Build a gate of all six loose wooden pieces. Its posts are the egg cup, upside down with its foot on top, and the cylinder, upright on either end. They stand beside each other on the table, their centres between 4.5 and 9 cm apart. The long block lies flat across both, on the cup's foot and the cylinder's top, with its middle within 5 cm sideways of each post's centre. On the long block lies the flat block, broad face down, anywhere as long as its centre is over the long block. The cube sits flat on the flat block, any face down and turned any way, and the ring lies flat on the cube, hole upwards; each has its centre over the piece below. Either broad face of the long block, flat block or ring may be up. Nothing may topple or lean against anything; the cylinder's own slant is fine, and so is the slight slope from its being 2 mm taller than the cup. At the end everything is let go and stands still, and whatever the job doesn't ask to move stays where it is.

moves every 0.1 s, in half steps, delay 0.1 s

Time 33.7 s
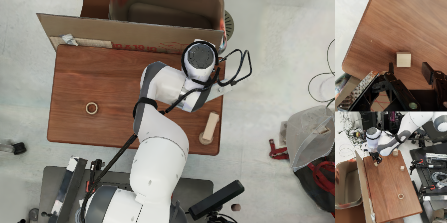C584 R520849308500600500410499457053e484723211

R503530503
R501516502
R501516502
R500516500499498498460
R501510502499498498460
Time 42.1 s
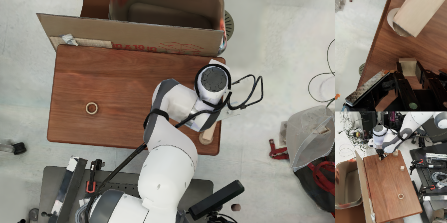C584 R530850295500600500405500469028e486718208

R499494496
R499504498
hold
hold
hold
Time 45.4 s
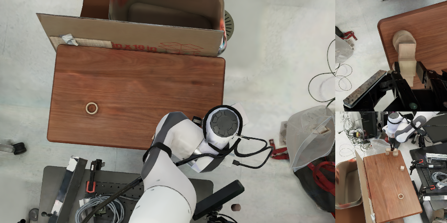C584 R535836268501600503405500532045e480699189

hold
hold
hold
R497480499
R495462498
R468458492500504500508
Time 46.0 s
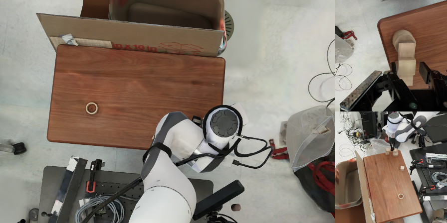C584 R534831268501600503405500532046e479697187

R444470485498508501508
R431492484498510501506
R436498486497510499500
R438502486497510499500
R434504487497510499500
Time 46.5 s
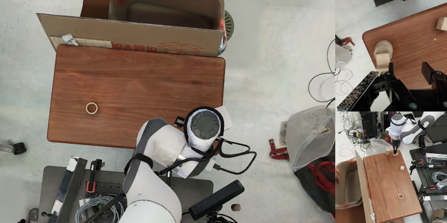C584 R518829265501600501408500540053e474693181

R434508487500510500500
R438510486500510500500
R436514486500508500500
R439516489498508501500
R464510493
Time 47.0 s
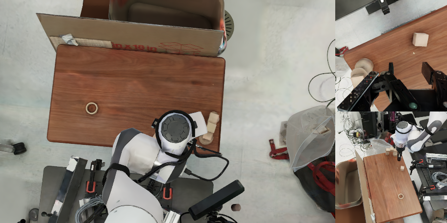C584 R501833262500600501412500548053e470691178

R475510494500504500500
R475512494499506498500
R466516493
R471512495500504500500
R492506496
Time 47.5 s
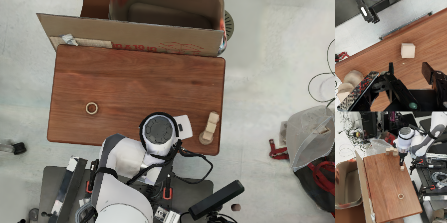C584 R493836261500600500414500552053e468691179

R495508498
R494512500
R489516499
R489514499
R491510499500502500500
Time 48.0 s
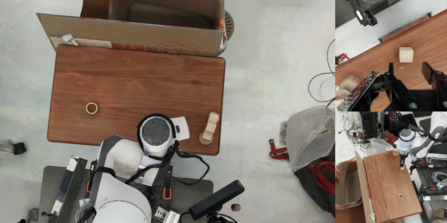C584 R492839260500600500414500552053e468692180

R491512499
R494508500
R496504501
hold
hold
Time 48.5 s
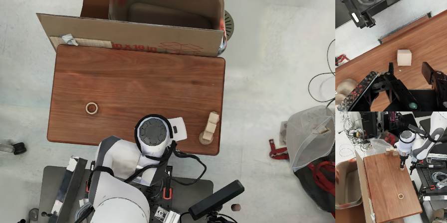C584 R491840260500600500415500553053e468693183

hold
R499516498
R499534498
R500552500
R501552504
R501530504
R501518504
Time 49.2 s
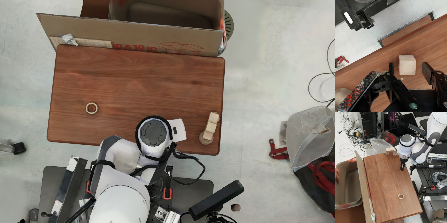C584 R491851260500600500415500553053e468697189

R498518501
R500518500500500500460
R501510502500500500460
R501498502500500500460
R500496500498500501460
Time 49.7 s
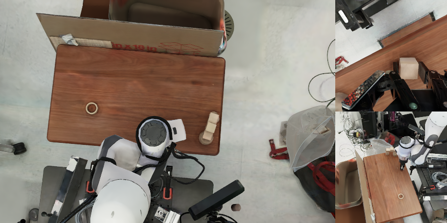C584 R491853260500600500415500553029e469698191

R499490498498500501470
R500482500500500500471
R500472500500500500471
R501468496500500500471
R501480497
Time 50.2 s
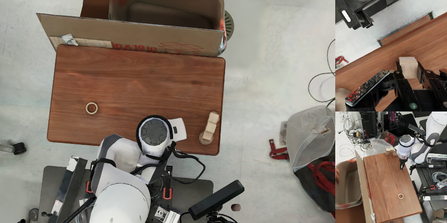C584 R491848261500600500415499553029e468697189

R501494496
R499504498
hold
hold
hold
hold
